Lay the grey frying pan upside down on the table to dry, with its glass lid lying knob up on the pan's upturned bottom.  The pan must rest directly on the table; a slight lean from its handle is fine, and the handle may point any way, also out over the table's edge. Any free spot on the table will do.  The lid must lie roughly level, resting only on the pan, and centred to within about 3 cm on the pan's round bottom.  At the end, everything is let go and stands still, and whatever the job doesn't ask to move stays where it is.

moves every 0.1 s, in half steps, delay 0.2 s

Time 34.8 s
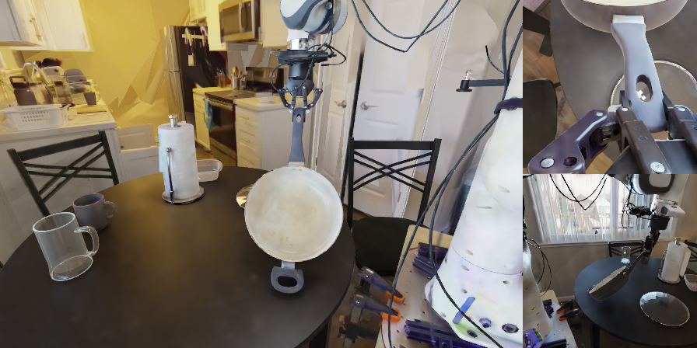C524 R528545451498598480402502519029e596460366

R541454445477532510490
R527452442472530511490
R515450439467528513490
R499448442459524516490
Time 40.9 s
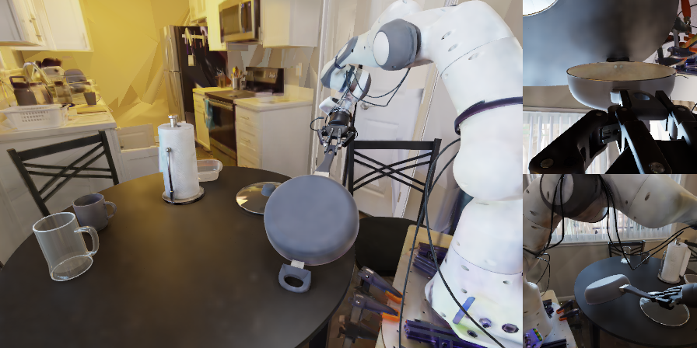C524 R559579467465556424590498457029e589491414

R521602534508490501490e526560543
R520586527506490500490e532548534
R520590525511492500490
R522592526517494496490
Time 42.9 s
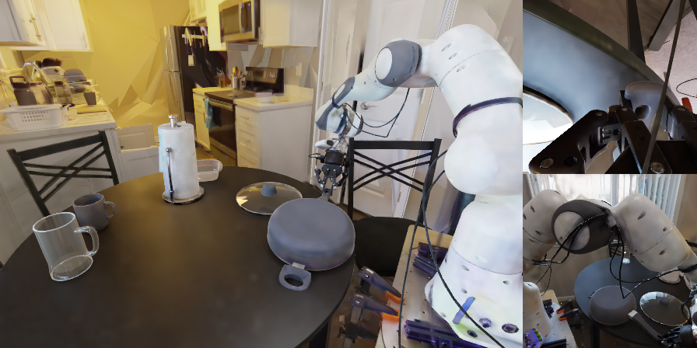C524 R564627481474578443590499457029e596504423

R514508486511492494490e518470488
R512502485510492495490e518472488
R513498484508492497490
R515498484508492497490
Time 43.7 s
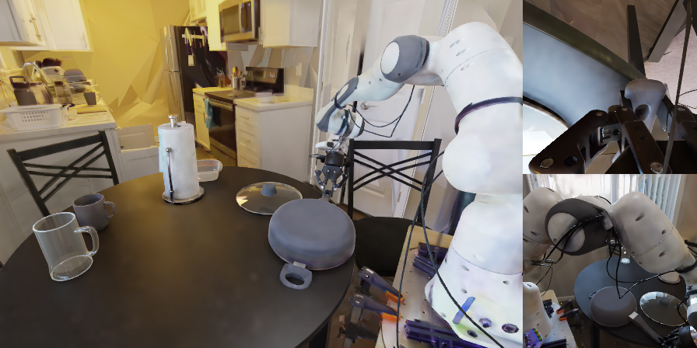C524 R565628482476582448591500458029e599502422

R507510477
R504510480
R500508489
R497504497
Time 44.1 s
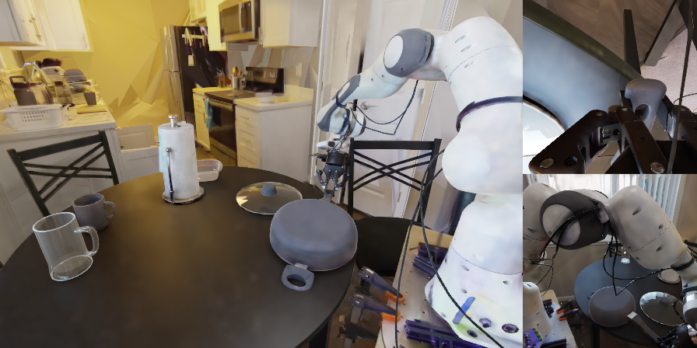C524 R566628480478583449591499459029e600500421

R497500503
R496500505
R498500506
R498500506
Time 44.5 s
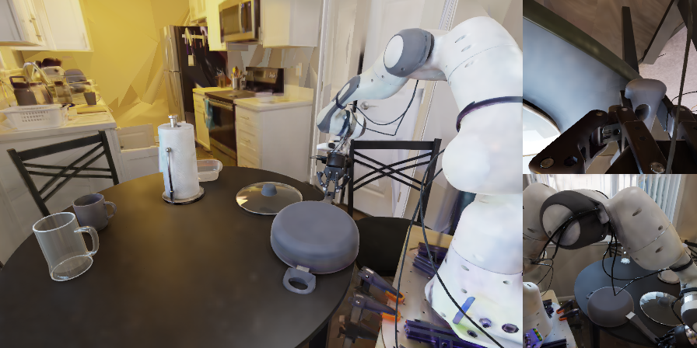C524 R566629479478582448592499460029e600499421

R498500506
R498500506500500500540
R498500506500500500540
R498500506500500500540
R499500504498502499540
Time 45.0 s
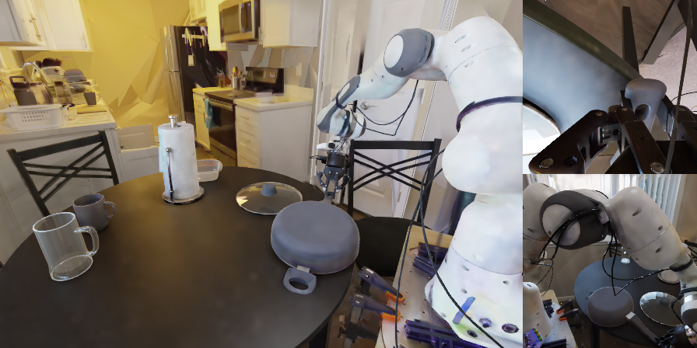C524 R566629479478582448592500461033e600499421

R500502500496504499533
R499504497498504499524
R500506500499504497514
R498508499
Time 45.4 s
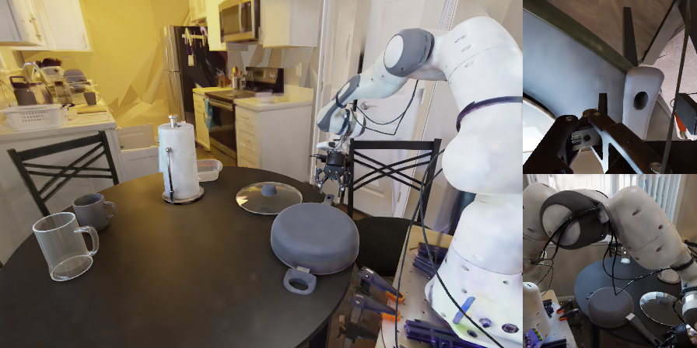C524 R566628479478582448592501461072e600499421

R498508499
R498508499
R498506499
R497506501
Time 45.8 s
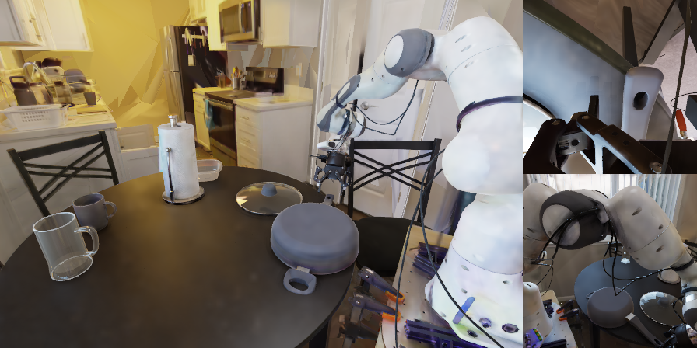C524 R566628479478582448592500461082e600500421

R499504502
hold
hold
R502458511
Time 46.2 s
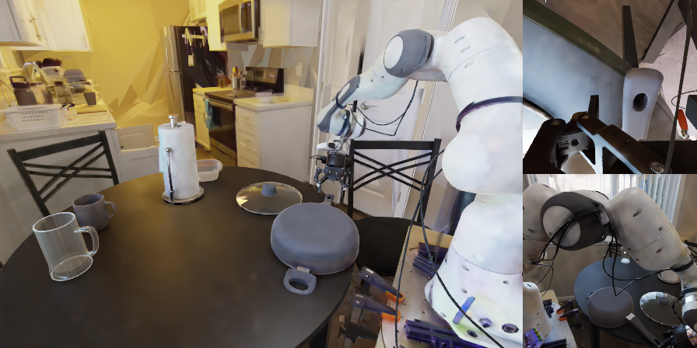C524 R566629479477582447592499460082e600500421

R505414519
R506374524
R508344524
R478346517510494497500e510430452
R447362509517490496500e500426446
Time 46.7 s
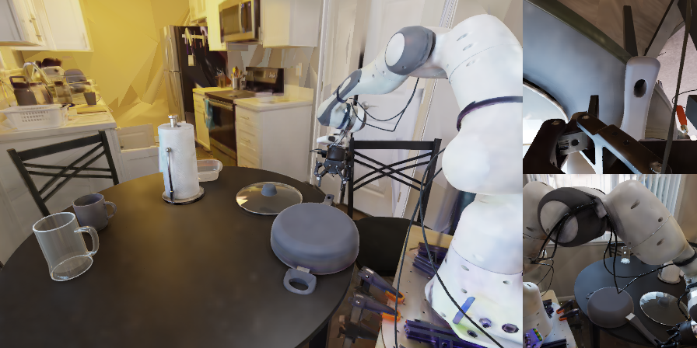C524 R566620482477582448591500459082e600497419

R425404494523488492500
R419440481524486488500
R423470476525484486500
R426490475527484487500
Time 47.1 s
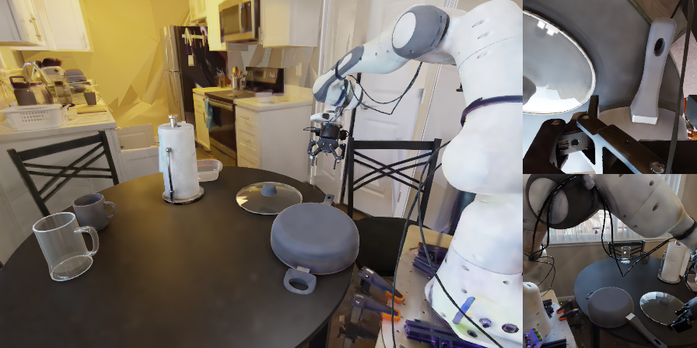C524 R557601487478586455592503462082e599489414

R427496478527486487500
R430496481529486488500
R431500484529486486500
R431502484531486486500
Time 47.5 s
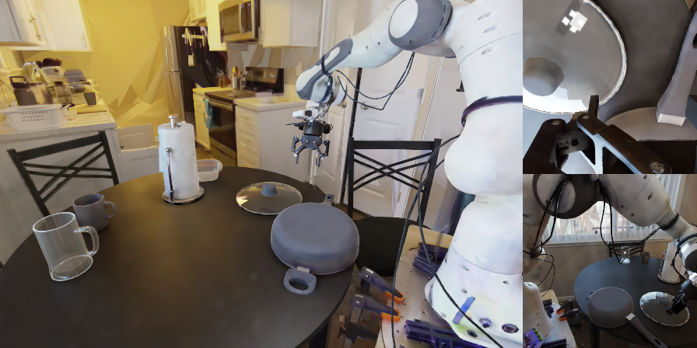C524 R541599486484592464595504468082e593485409

R430506486531486486500
R430512486530486488500
R432516486529486488500
R438518489528488489500
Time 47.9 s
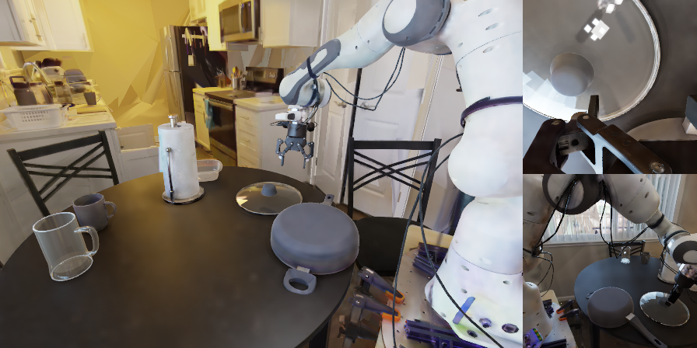C524 R527601485491597476597503474082e586484406

R458512492521490491500
R467514496518492492500
R476514501517492494500
R477516504517492494500
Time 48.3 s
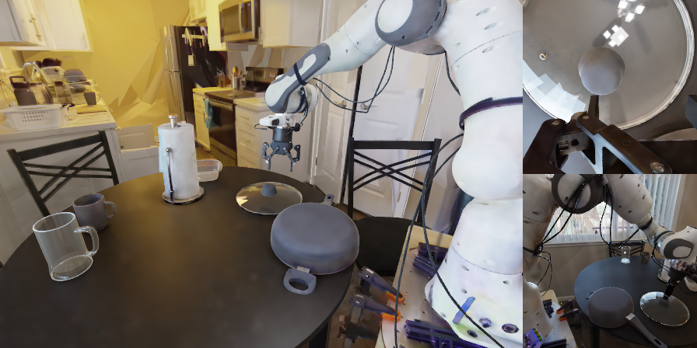C524 R515603483495599486598502479082e581484404

R480516503516494493500
R482514502514494492500
R486512503511494494500
R489510506510494495500
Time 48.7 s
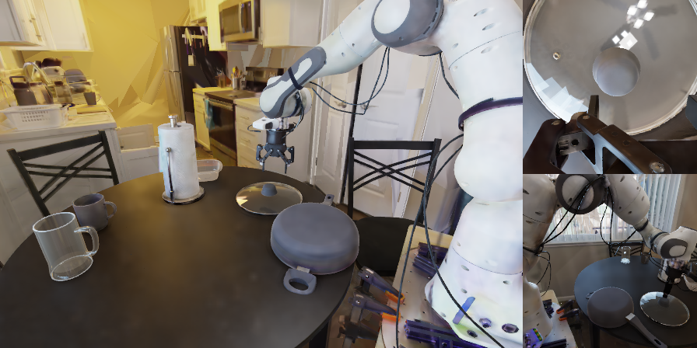C524 R510604482497600492598502482082e578485404

R490508509510496495500
R490508509512496496500
R488508508510496495500
R493506508510496495500
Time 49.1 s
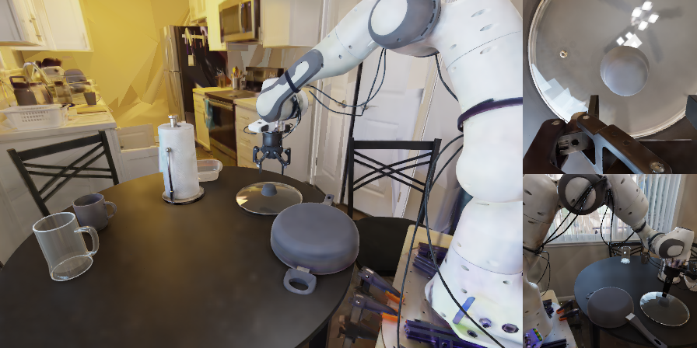C524 R508606482498600495599501483082e577485403

R497504507508496497500
R503502510508496497500
R505502510506496496500
R505502509506496496500
